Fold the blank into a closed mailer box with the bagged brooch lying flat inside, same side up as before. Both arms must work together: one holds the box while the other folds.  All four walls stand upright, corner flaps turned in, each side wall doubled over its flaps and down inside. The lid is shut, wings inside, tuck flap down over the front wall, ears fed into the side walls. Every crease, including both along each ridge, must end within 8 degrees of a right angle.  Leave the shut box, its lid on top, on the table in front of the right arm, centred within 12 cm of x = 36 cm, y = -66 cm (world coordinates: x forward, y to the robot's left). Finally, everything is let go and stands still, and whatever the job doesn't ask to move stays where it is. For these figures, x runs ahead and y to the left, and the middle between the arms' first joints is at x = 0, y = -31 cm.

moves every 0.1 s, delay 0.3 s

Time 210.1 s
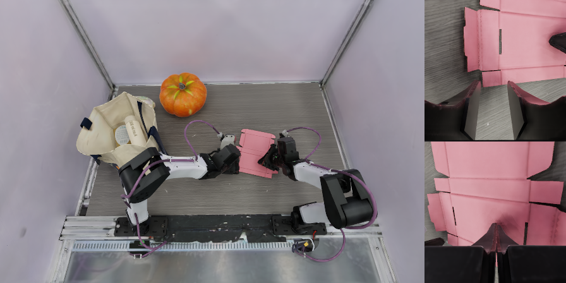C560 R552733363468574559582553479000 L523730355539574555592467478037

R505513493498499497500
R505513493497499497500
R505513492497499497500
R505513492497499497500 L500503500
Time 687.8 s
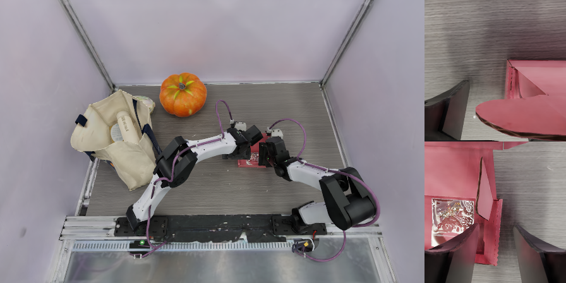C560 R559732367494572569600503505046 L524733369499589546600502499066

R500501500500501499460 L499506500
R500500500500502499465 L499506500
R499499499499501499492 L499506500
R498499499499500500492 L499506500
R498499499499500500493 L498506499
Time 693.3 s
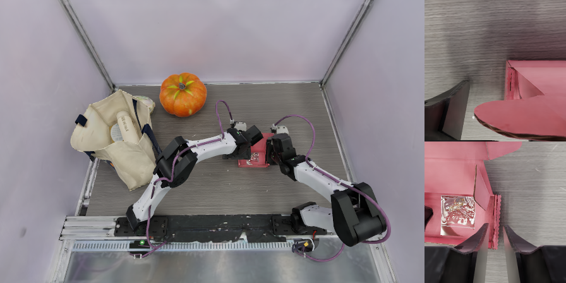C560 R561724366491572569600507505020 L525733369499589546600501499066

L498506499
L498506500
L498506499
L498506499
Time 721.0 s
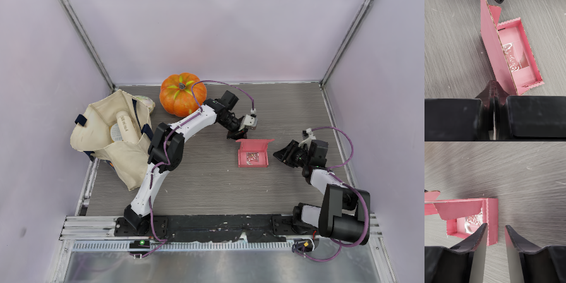C560 R570722366459554574579562498023 L537716377576557471468495406000

L504482493506499498500
L506481494507499498500
L506481494507499498500
L507481494507499498500
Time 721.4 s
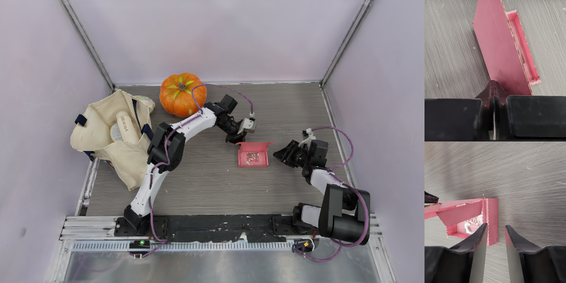C560 R570722366459554574579562498023 L536720374576558470468491405000

L506483495507499498500
L505483496507499499500
L505484497507499499500
L505484497507499499500
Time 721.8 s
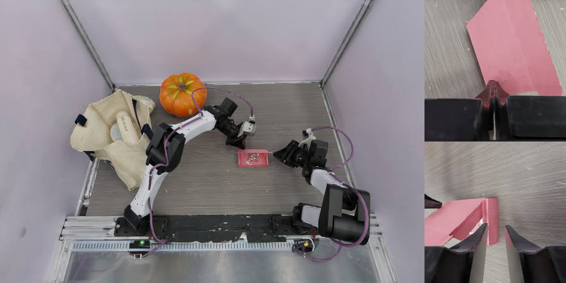C560 R570722366459554574579562498023 L536721372576557469468492406000

L505485496507499499500
L505485496507499499500
L506484497507499499500
L506484497507499499500
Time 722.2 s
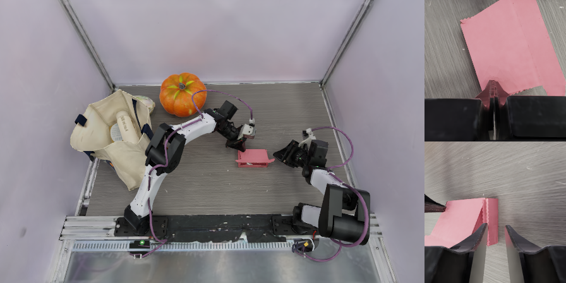C560 R570722366459554574579562498023 L536723370576557469468492406000

L505482499507499499500
L505481500507499499500
L505479502507499499500
L505478502507498499500
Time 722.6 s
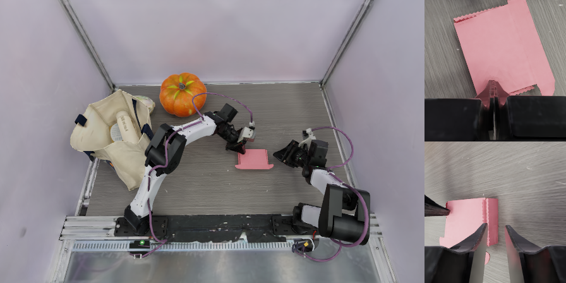C560 R570722366459554574579562498023 L536725368576558469468492406000

L505478502507498499500
L504478501507499499500
L505479502506499499500
L503486502504499499500
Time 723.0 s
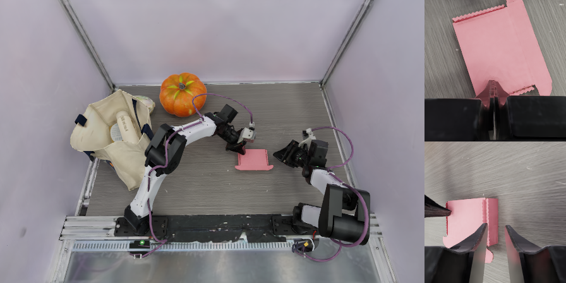C560 R570722366459554574579562498023 L536725368576558470468492406000

L501495502
L500503502
L499505501
L499505500
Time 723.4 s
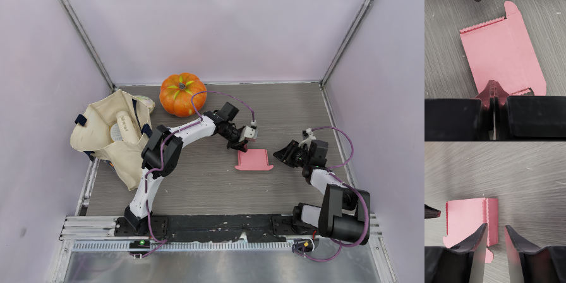C560 R570722366459554574579562498023 L537719368577558474468499405000

L500505500
L500504500
L500504500
L500504500
L500504500
L500504500
L500504499
L500504499
L500504499
L500504499
L500503499
L500502499
hold
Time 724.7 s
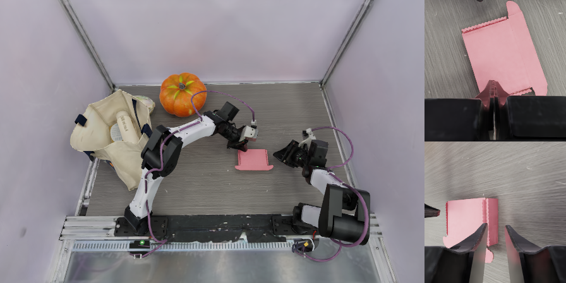C560 R570722366459554574579562498023 L537719369577559474469499405000

hold
hold
R498499496500500494476 L500503500
R496498492500500487476 L500506499
R495497489501500481485 L500510499
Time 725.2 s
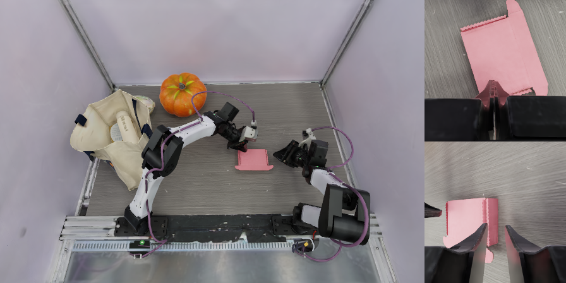C560 R570722366459554574579562498023 L537720368577559474469498405000

R495497487501500477500 L500513498
R499502486499502475500 L499514498
R502507484497504474500 L499514498
R505508487497505476500 L499511499
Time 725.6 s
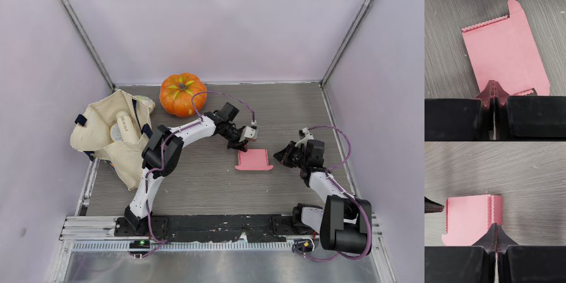C560 R567720364463555574584554502000 L537720369577558475469499405000

R508506490499505479500 L499510499
R510504494500506481500 L499508498
R509503495501505483500 L498508498
R507502496501504483500 L498508497
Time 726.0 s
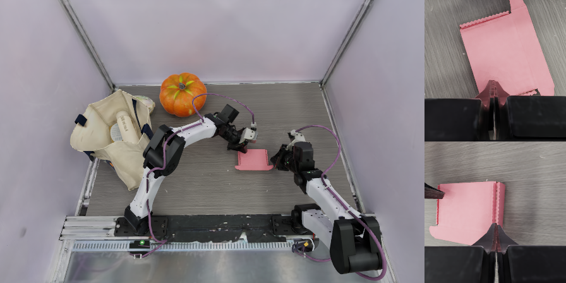C560 R563721359474563573594534504000 L538724369577559474469499405000

R506500496502504484500 L498507497
R506500496502504484500 L499507497
R505498497503504484500 L498507497
R506497497503505484500 L498507497
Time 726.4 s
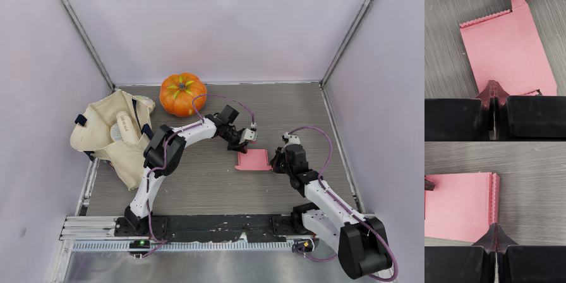C560 R563722357482566573597522504000 L538724369577558475469499405000

R506497498503505484500 L498507497
R507496500503506488500 L499506497
R508494503503506492500 L498506497
R508492505503506496500 L498505497
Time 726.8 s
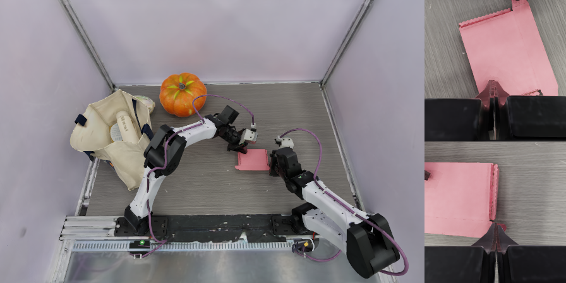C560 R562724355490567574599508506000 L538725369577558475469499405000

R506491506503505498500 L498505497
R504491506503504499500 L498504496
R503490506503504499500 L498504497
R502491506503503500500 L498503497
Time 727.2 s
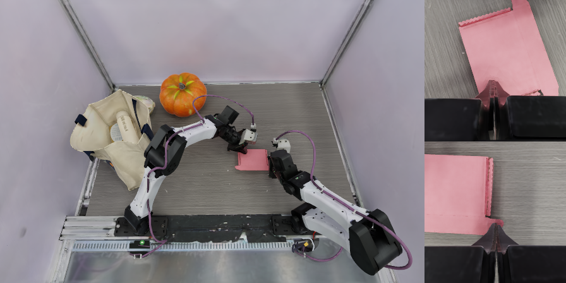C560 R563725353496568574600500505000 L538726369577558475469499405000

R501492505503502500500 L498503497
R500496502 L498503497
R500498501 L497503498
L497503498
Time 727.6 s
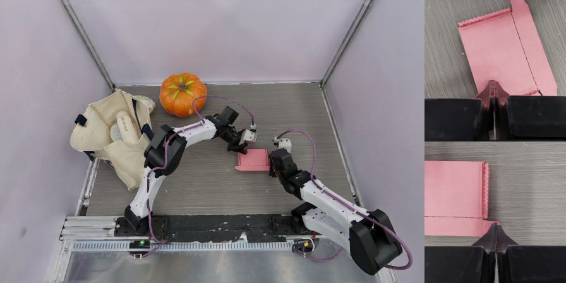C560 R564723354499566575600499502000 L538726369577558474469499405000

L497503498
L498503498
L497503499
L497503499
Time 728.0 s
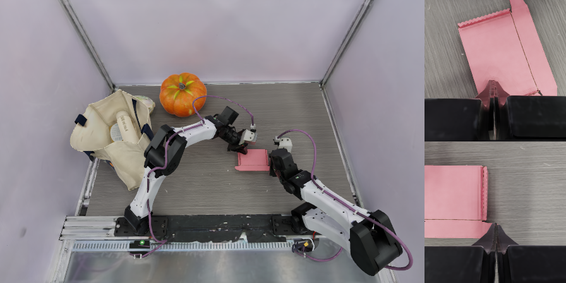C560 R564723355500565576600499501000 L538726369578557474469499405000

L497503499
L497503499
L497503499
R498501500500500504500 L497503499
R498503499500499507500 L497503499
R497504498500499510500 L497503499
R497507498499499512500 L497503499
R497512496498499513500 L497503499
R497516493497498513500 L497503499
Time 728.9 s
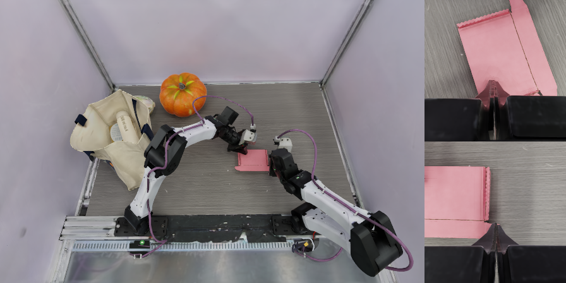C560 R564722355498565576600502501000 L538726369578557474469499405000

R497519493497498510500 L497503499
R496518494498498507500 L497503499
R496517496499498504500 L497503499
R498517497499499503500 L497503499
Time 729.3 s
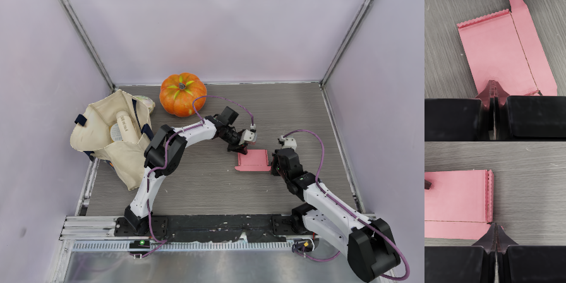C560 R564722355491564576599512501000 L538726369578557474469499405000

R500516497 L497503499
R501516497 L497503499
R501517496 L497503499
R501518496 L497503499
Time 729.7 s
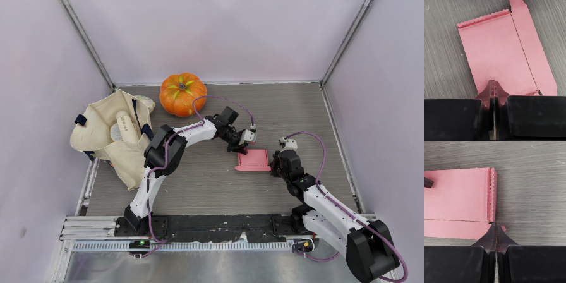C560 R563724355488563577599516502000 L538726369578557474469499405000

R501517496 L497503499
R500516496 L497503499
R498516496 L497503499
R498515496 L497503499
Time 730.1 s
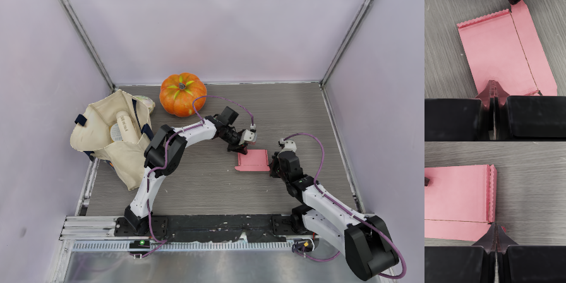C560 R563726355488563576599516502000 L538726369578557474469499405000

R498515495 L497503499
R498513495 L497503499
R499511495 L497503499
R500511495 L497503499
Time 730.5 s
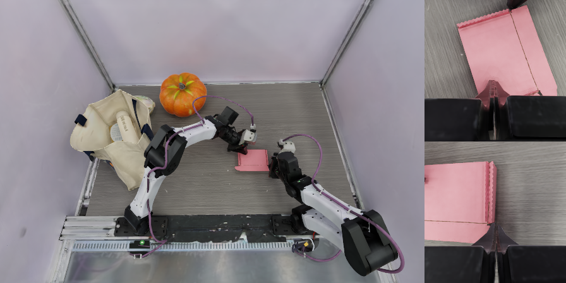C560 R562729355487564576599517502000 L538726369578557474469499405000

R500510495 L497503499
R500510495 L497503499
R500509495 L497503500
R500509495 L497503499
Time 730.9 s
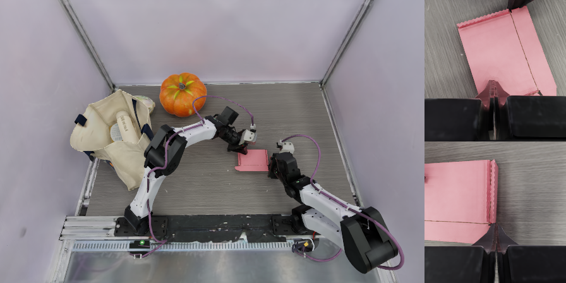C560 R562729355488564576599517502000 L538726369578557474469499405000

R500508495 L497503499
R500506496 L497503499
R500503498 L497503499
L497503499
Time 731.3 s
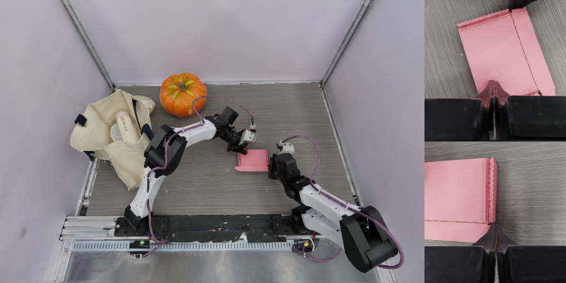C560 R562730355488564576599517501000 L538726369578557474469499405000

L497503499
L497503499
L497503499
R503501499 L497503499
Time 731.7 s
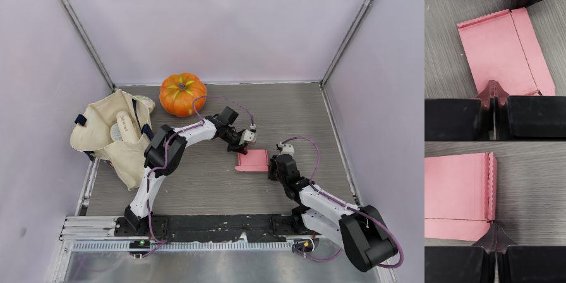C560 R562731354487564576598518502000 L538726369578557474469499405000

R506500499 L497503499
R508500498 L497503499
R509499498 L497503499
R508500497 L497503499
R506503496498498498500 L497503499
R504505495497498497500 L497503499
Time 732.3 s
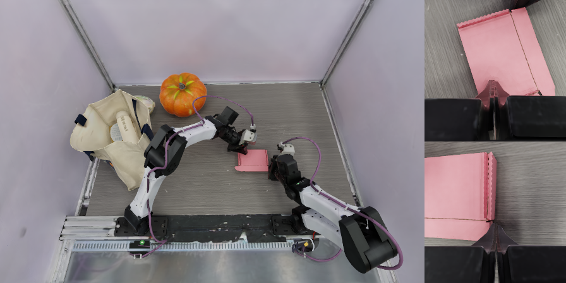C560 R562731354487563576598519501000 L538726369578557474469499405000

R504505495497499497500 L497503499
R504505495497499497500 L497503499
R504505495497499497500 L497503499
R503504496498499498500 L497503499
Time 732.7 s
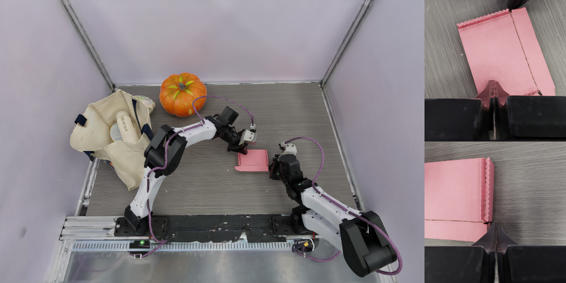C560 R563730355486562577598520502000 L538726369578557474469499405000

R502502498 L497503499
L497503499
L497503499
L497503499
